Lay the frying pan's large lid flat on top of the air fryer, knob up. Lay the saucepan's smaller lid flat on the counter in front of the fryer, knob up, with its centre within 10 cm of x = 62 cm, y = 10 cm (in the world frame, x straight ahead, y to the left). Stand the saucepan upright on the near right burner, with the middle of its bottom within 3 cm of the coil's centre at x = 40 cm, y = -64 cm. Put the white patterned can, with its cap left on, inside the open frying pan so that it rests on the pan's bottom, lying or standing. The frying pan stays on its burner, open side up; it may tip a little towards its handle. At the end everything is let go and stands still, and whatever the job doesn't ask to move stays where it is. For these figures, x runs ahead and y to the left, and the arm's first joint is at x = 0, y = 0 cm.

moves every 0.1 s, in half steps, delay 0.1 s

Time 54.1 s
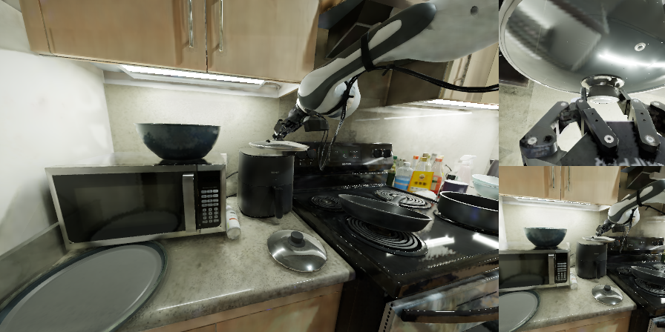C512 R531507433458564564420506441047e605457287

R438516573504502500490
R443522564504502500490
R447524557504502500490
R451524550
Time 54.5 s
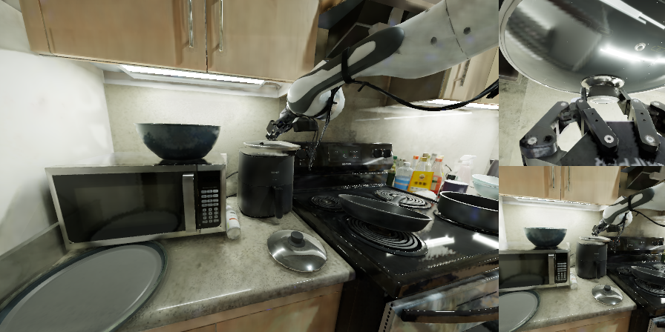C512 R525507440458564564419505442047e601466294

R456522544
R464524535
R472526525
R476530518
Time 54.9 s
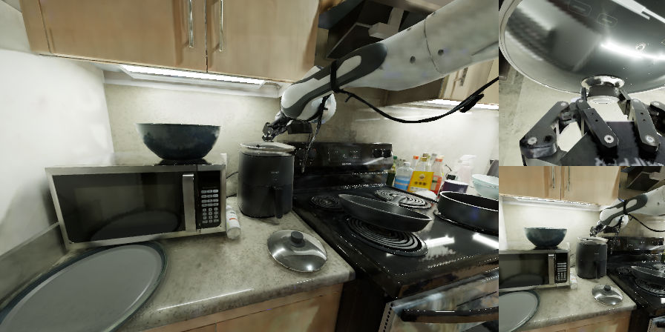C512 R521509445458564565418505442047e598472298

R479530513
R480526511
R481522510
R481518510507500500490
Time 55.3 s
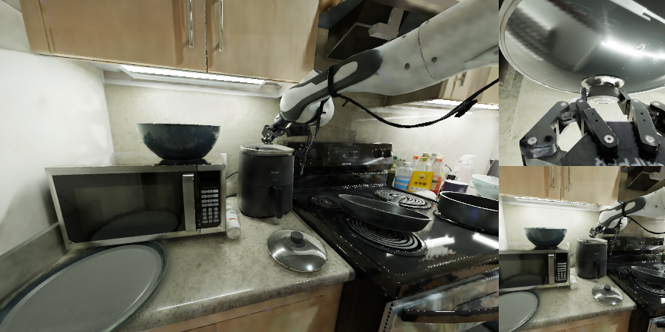C512 R521512446458564564418505442047e597474299

R481516510507500500490
R481518510507500500540
R481518510507500500540
R481518510506500501540
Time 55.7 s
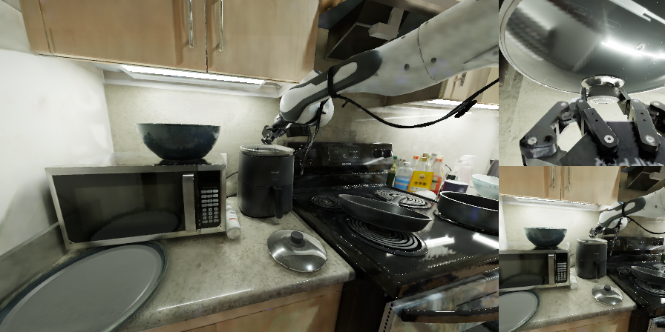C512 R521512446459564565418505442050e597474299

R481526505503500499534
R482538503501500498525
R484538504501500498517
R488530505501500498508
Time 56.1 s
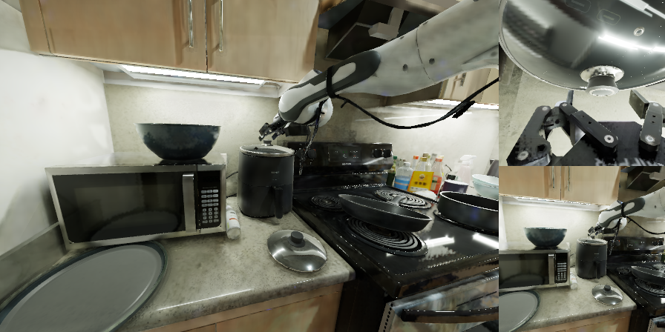C512 R519512446458563566418506443084e596475299

R495516504
R502502504
R503494502
R504492500
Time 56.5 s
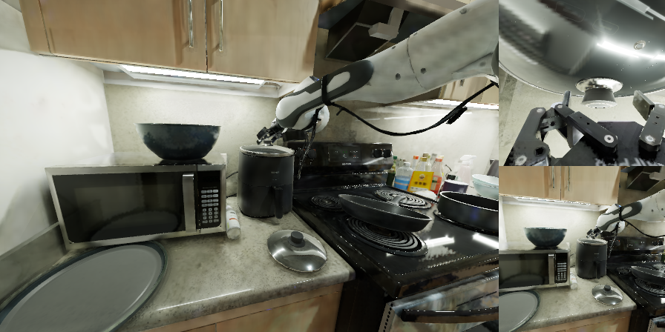C512 R518515447459562566418507443088e595477300

R502498497
R502502497
R502504497
R502504497
R502504497
R502504497
R502504497
R506500485
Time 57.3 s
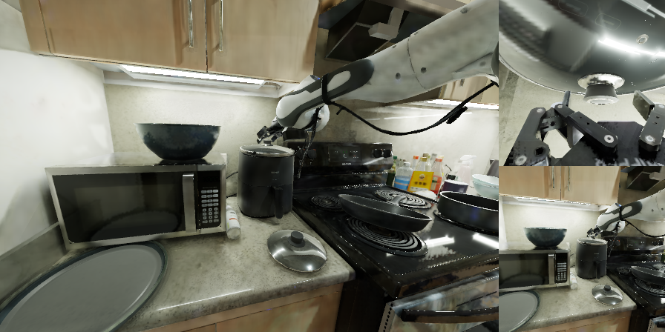C512 R518514447459562567418507443088e595477300

R512496475
R524490447
R534482420497500501500
R535478414
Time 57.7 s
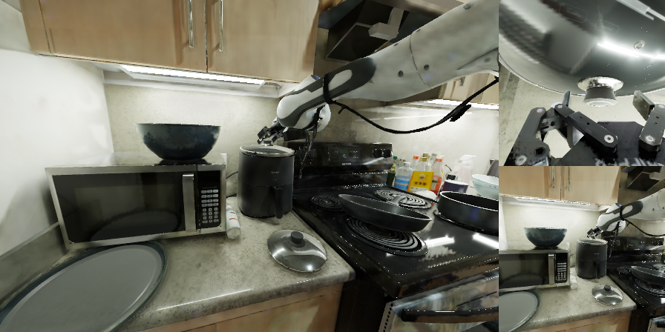C512 R519514446459563566418507443088e596474299

R536480396493502505494
R536484385491502508494
R535490375487502511494
R529496397491502508500
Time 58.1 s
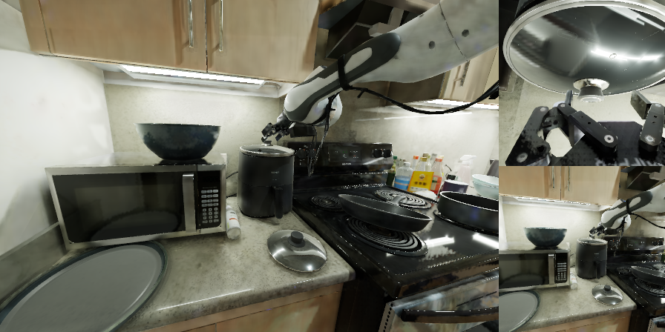C512 R523511436458564565418504443082e600463291

R527498396490502510500
R525500392486504513500
R525502383485504514500
R524498406490504510500
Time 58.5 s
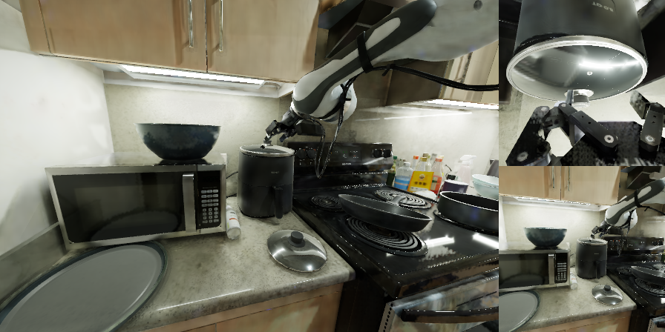C512 R525512423456566561417495445082e604454283

R521504404490504510494
R518512400488504514494
R516518392484506516495
R511534396481506517500
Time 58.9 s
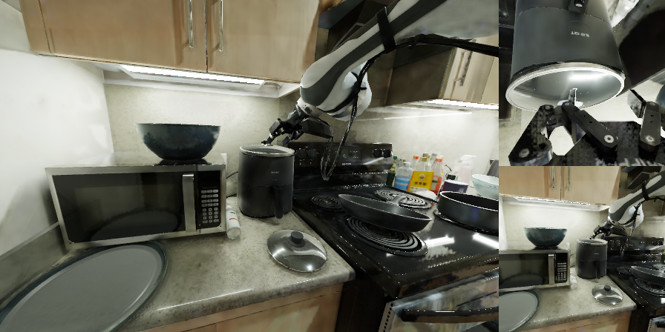C512 R526513411453569556416485448075e607449276

R506546402481506517500
R500556408481506517500
R493566424483506518493
R488570440484508516493
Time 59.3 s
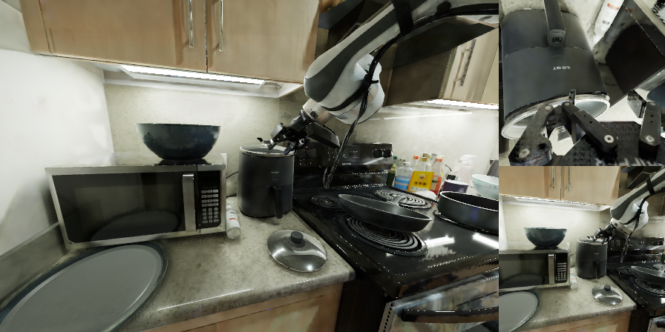C512 R524521398448571548417470453075e609445270

R484574452485508514495
R491552472491506511500
R485556482493506512500
R479564488490506513500
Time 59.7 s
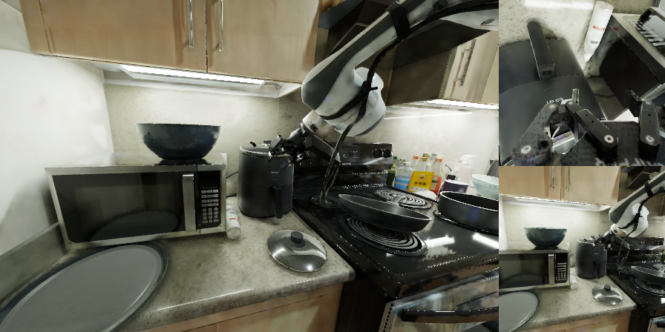C512 R521532390444572542418460459068e609446271

R473576487489506515500
R479560493494504510500
R478562494494506510494
R475564495490506513494
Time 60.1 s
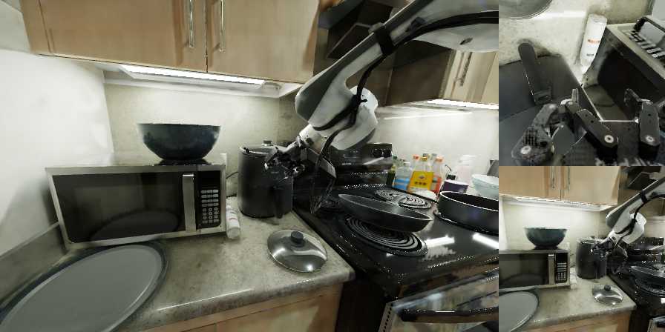C512 R518542386441571538420453464068e608449276

R467572493488508516495
R474554501493506512500
R472556505493506512500
R469560505489508515500
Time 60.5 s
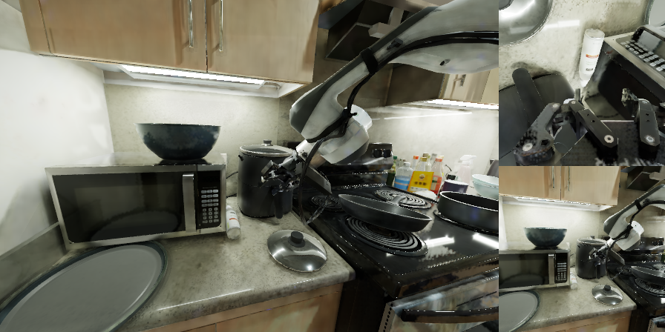C512 R514553383438571534421447469062e608452282

R467564502488508516500
R472554505492508514500
R474548508495508513495
R478540510496508511495
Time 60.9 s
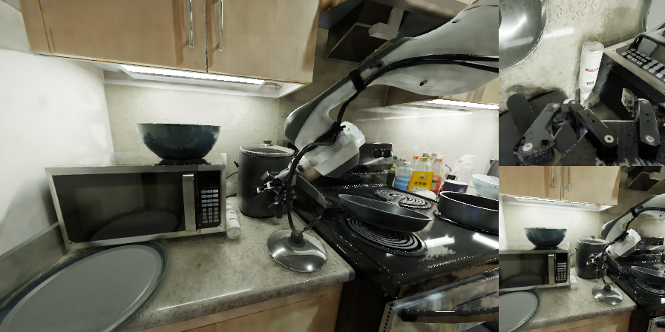C512 R510562380435570530424440475062e609458289

R480534511497506510500
R484530512498506508500
R487524511498506508500
R489518512499506506500
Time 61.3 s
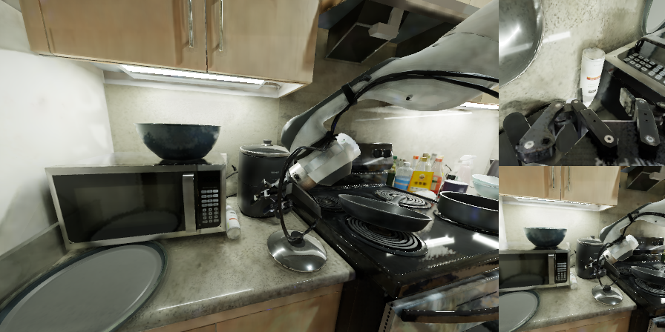C512 R507568380433569528426436478057e610462294

R493510512500506504500
R495508513501506503500
R494510510501506503500
R492512509500506504500
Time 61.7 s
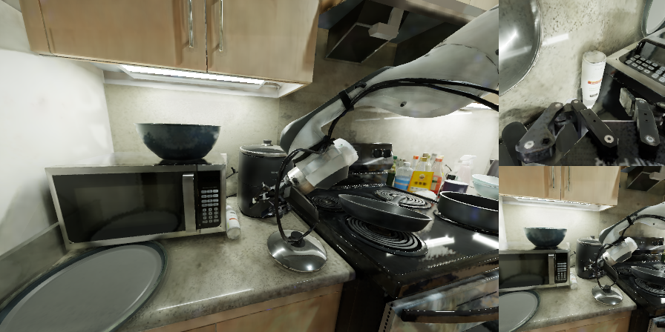C512 R506571379432568526427435480057e610465296

R493514508500506504500
R495510509502506504500
R498504511502506504500
R501500514503504502500
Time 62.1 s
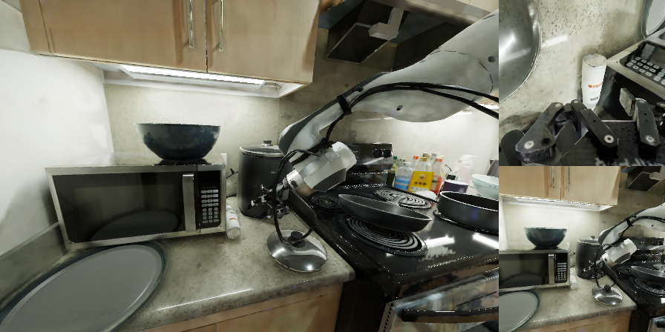C512 R505573379431568526428433481057e610466297

R503498515
R502496513
R503498511
R502500508
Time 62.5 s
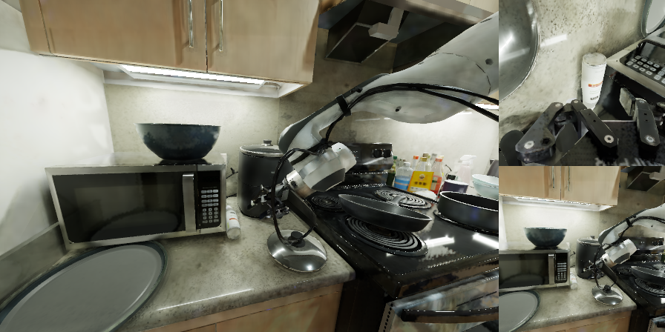C512 R505573379431567527428433481057e610467298

R501500505
hold
hold
hold
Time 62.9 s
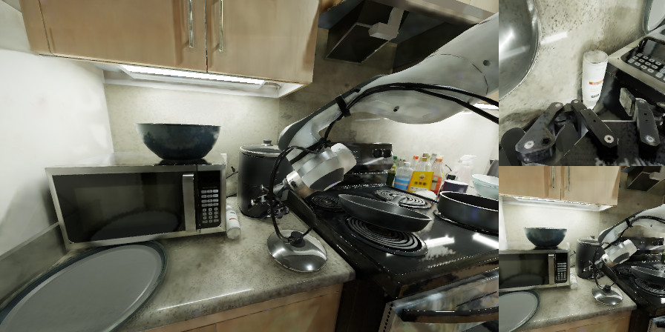C512 R505573380431567528428433482057e610468299

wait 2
R493508500
R486516501499502502500
R465538505
R448556507497502505500
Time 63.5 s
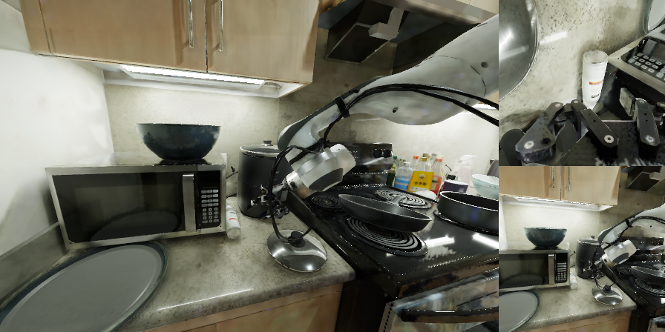C512 R504574380431566528428433482057e610469300

R441564510
R440564512
R445556515
R451546518
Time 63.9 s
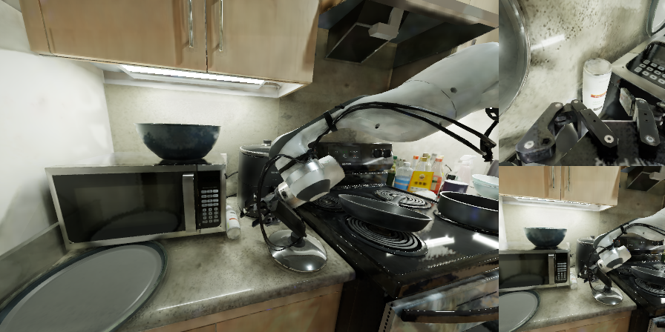C512 R497582380430566527429431484057e607477305

R465530517
R470526515
R476524514
R477524512
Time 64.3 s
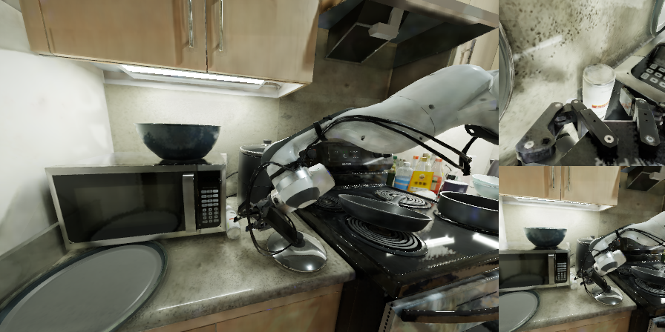C512 R492586381429565527430430485057e604483307

R480524511
R483518509505498496500
R486518508505498496500
R486516508505498496500
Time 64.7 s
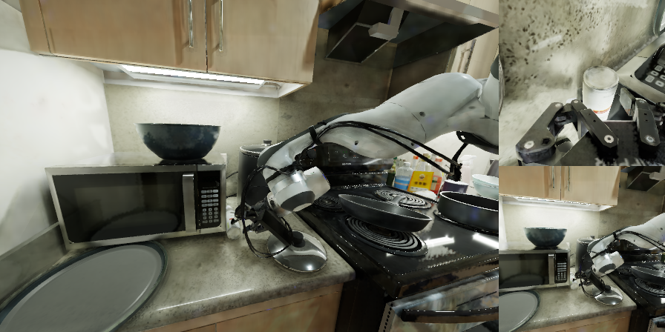C512 R490589382429565528430430485057e602486308

R484518507505498496500
R484518507505498496500
R487516506504498498500
R492512507
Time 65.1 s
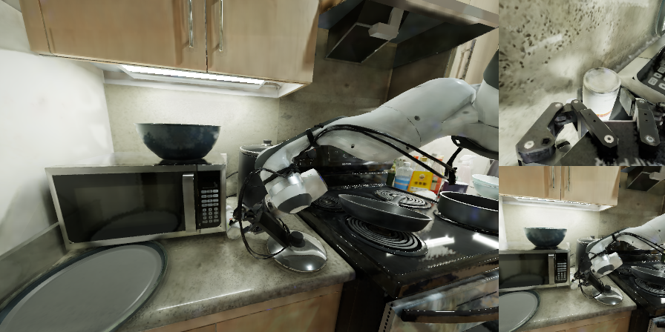C512 R488590382429565528430430485057e600488308

R494508506504496498500
R495504504505496496500
R496504502505496496500
R496504500
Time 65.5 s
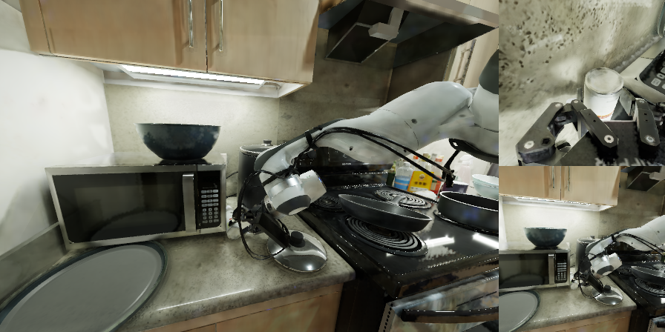C512 R488591383429565528430430484057e600489308

R497504501
hold
hold
hold
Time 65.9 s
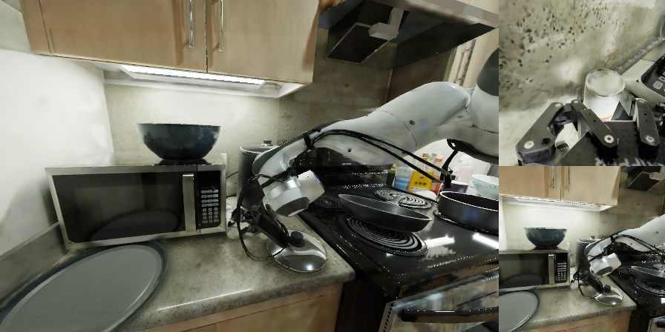C512 R487592383430565529429432482057e599490308

hold
hold
hold
hold
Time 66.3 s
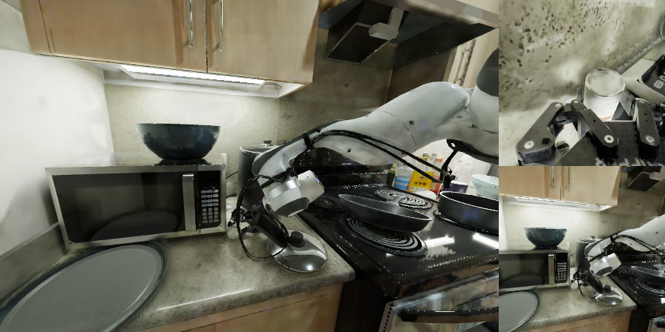C512 R487592383430565529429431483057e598490308

hold
R501498498499500502460
R501498498499500502460
R502498497500500500460
R502498497500500500460
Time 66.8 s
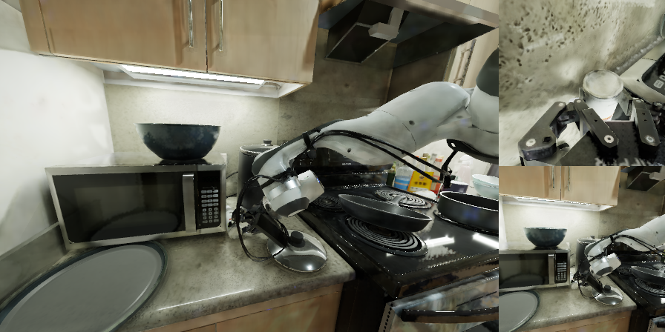C512 R487592383430565529429431483051e598490308

R502498497500500500460
R502498497500500500460
R502498497
hold
R502498497
R500498496
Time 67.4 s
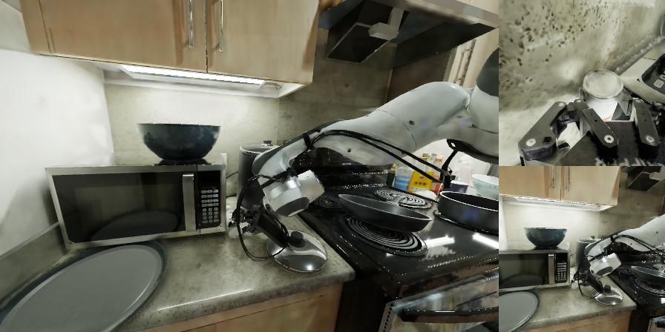C512 R487592383430565529429431483051e599490308

R504488493
R509478489
R519454479
R531430467
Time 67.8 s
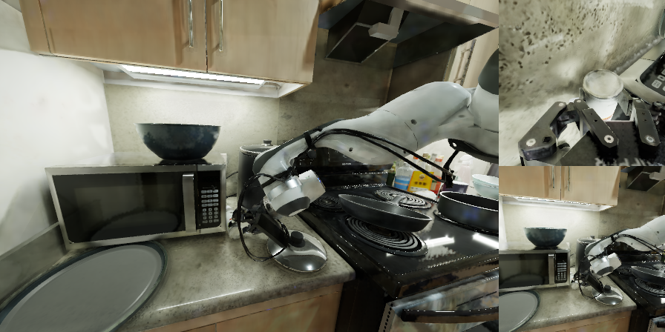C512 R487591382430565529430431484051e600488308

R544406447
R553392427
R558394418
R559402414
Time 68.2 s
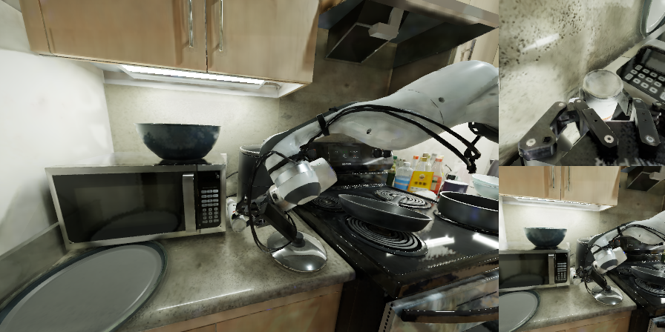C512 R491578376429564529430430484051e608481306

R550428429
R540448447
R527470469
R515482486
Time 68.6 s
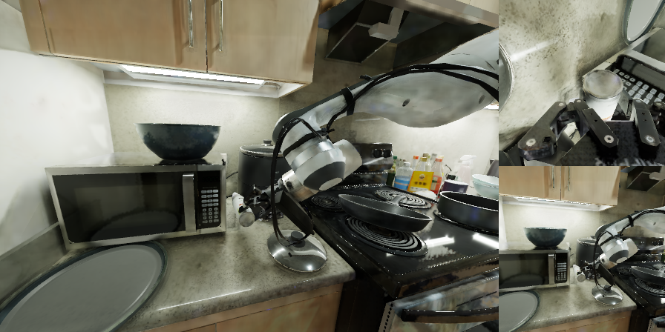C512 R498568367429565528430431483051e617472302

R506488497
R502488501
R500486504
R499484506
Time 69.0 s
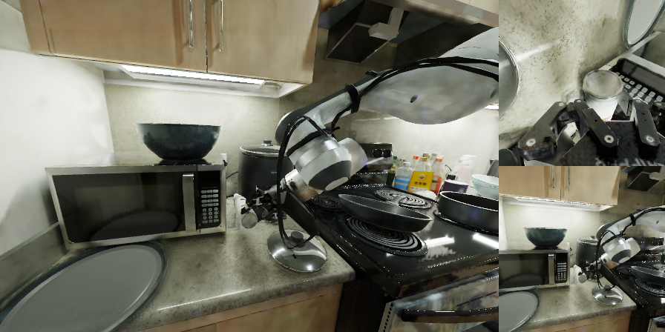C512 R499568365430565528429431483051e618470301

R499486506
R497490505
R496496502
R496500502
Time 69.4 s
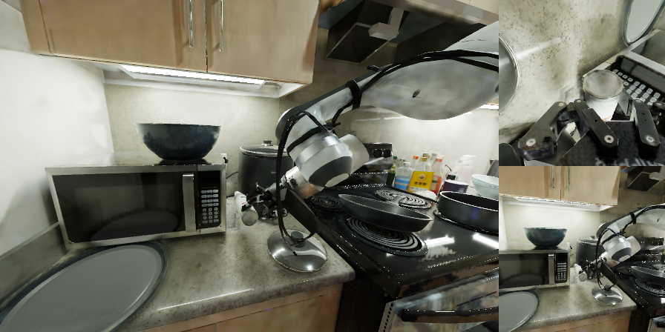C512 R500566365430565529429432483051e618468300

R496502500
R496504500
R495502501
R495502501e496500500
R495502501
R496502502
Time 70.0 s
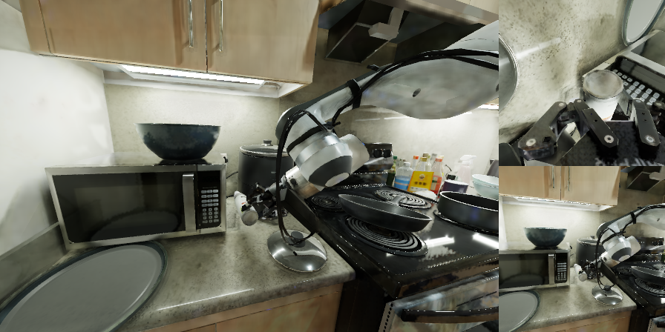C512 R500566365430565529429432483051e618468300

R497500505
R497502505
R498502503
R498504503
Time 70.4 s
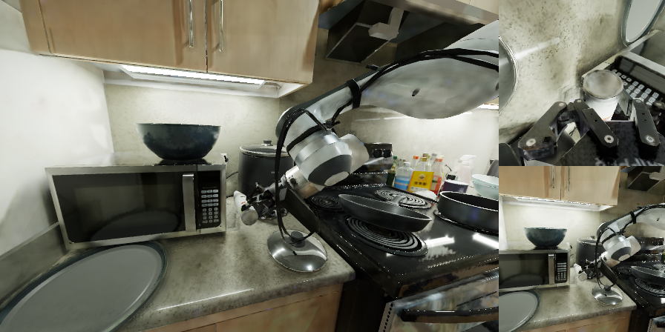C512 R499566365430565529429431483051e618468300

R499504502
R499504502
hold
hold
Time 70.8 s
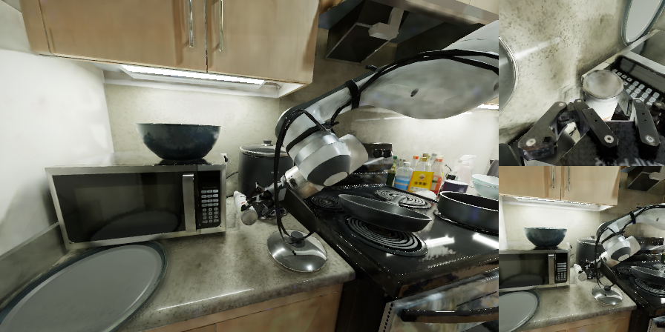C512 R499566365430565529429431483051e617468300

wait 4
R508494491498502499490
R516488484
R535474467497506494490
R554460450496510491490e514426435
R562458444497510489490e513416422
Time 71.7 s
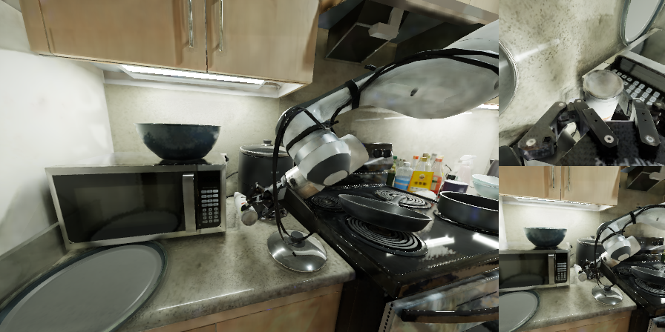C512 R500565364430565529429431486051e618467299

R575452434496510486490
R587454428496512484490e487378359
R593456422495514481490
R582464434498512483490
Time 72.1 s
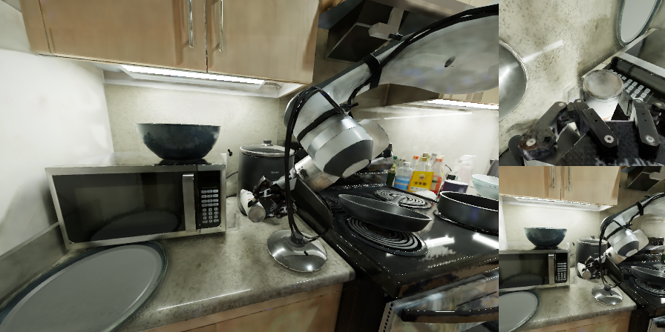C512 R505559358432568530427432490051e619457289

R590466436498514480490
R596468437496516479490
R608468437494518478490
R598480450496516479490
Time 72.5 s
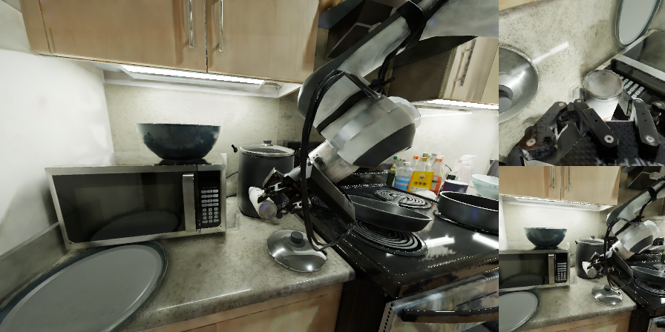C512 R512552351436570530425434495051e614445269

R612482458497522473490
R619484465498526471490
R630482466495528469490
R613490475497524473490
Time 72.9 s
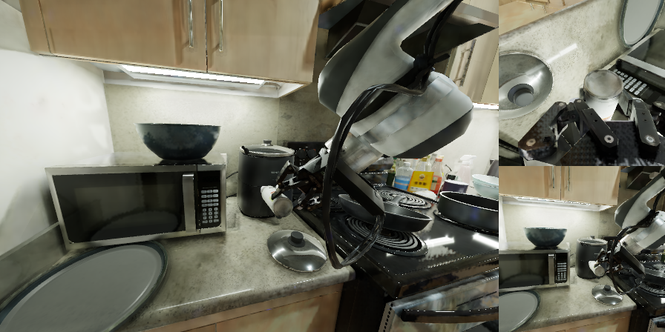C512 R522547346442575531421438501051e604439244

R616492486495524472490
R620496493493526473490
R630498498491528472490
R609504498492524477490
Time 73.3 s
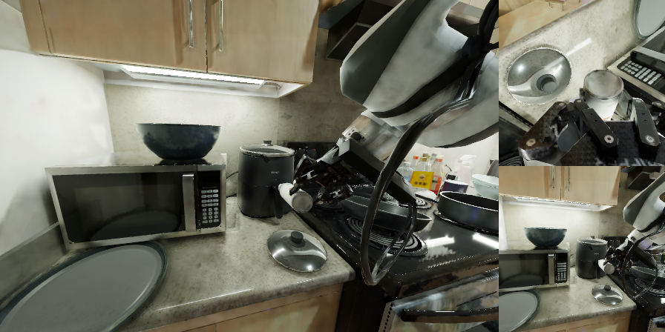C512 R534543345452580535417446510051e597441225

R611510508492524474490
R613514516490526473490
R624516525488528472490
R604516520490524478490e474512492
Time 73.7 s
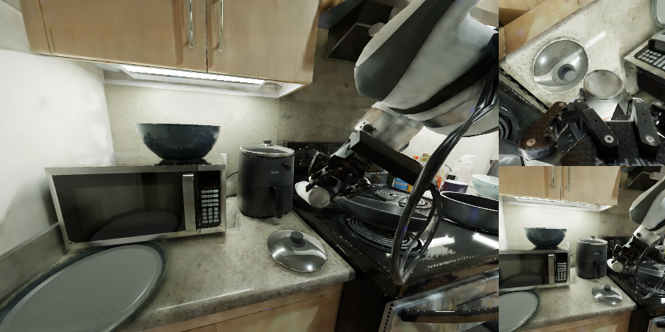C512 R545542347461585536414453519051e593444219

R604516523490524478490
R603514525491524476490
R613514532489526475490
R591510527491522479490
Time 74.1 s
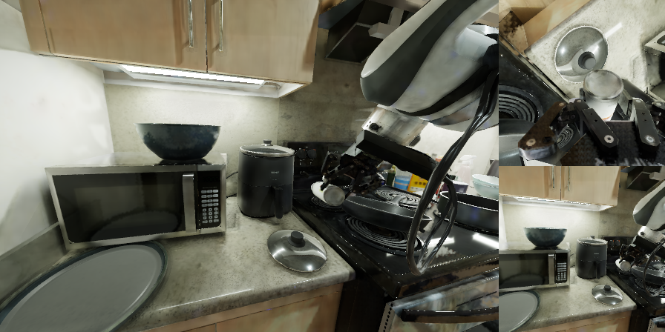C512 R557542352472589535412461528051e590444220

R590510528490524478490
R593510530490526478490
R602512535489528475490
R586512526491522479490
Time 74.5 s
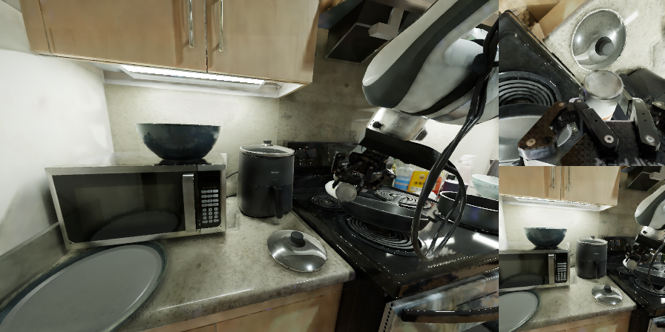C512 R569542357481592534413468537051e588445223

R588512527490522478490
R591510529488524477490
R602510535487528474490e480506551
R585510528491524479490e485504542
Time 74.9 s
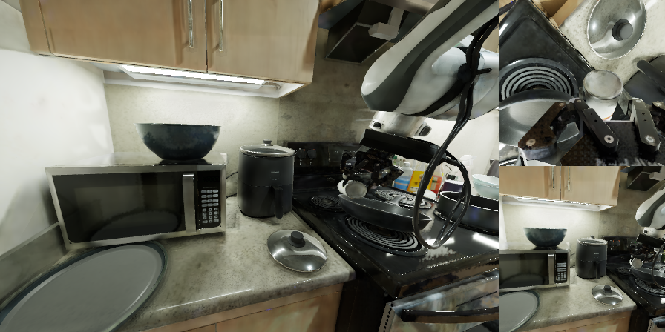C512 R579542361491594532414476546051e585446227

R587512529491522479490
R588516532489524480490
R596518537487526479490
R578516529489522482490
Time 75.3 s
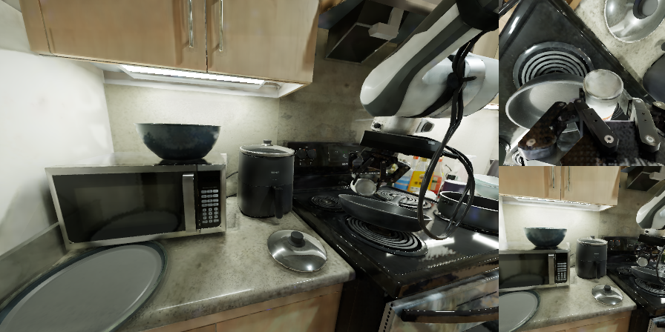C512 R591542366502596529417486554051e583447233

R577528530490520485490
R575542529490518485490
R581552532490520485490
R566544526492516486490
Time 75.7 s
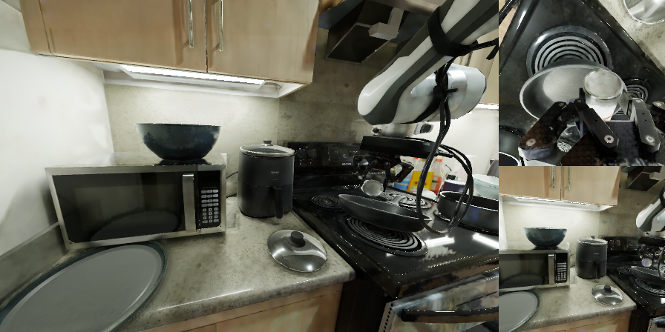C512 R601545371511596525421493561051e581448241

R553546524496512491490
R537548519498510492490
R531550518500508493490
R529548517501506494490e516500541
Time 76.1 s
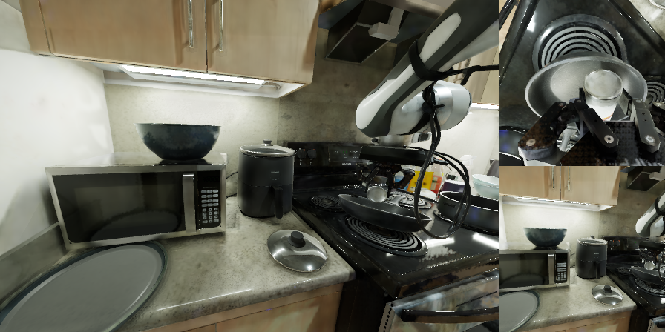C512 R607551373515597521424498565051e581449248

R528542516501506494490
R525534512502506497490
R520524509502506497490
R517520510
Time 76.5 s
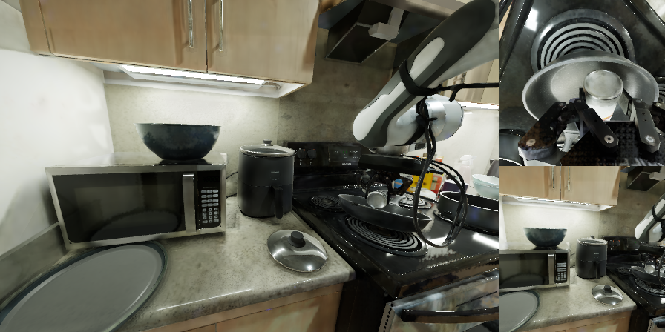C512 R609556374517597520425500566051e580450252

R516522509
R516524509
R516526509
R516524509
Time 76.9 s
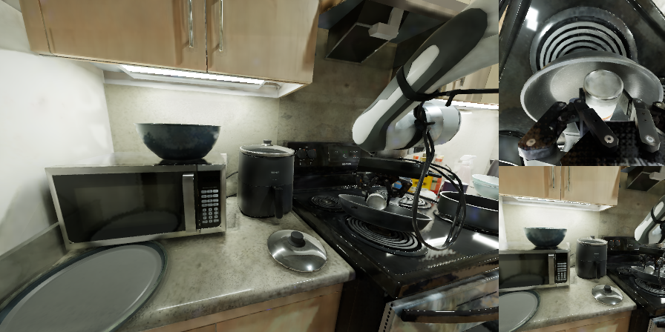C512 R610559375517596520425500566051e580450254

R515518506
R513512505
R512508507
R510508506
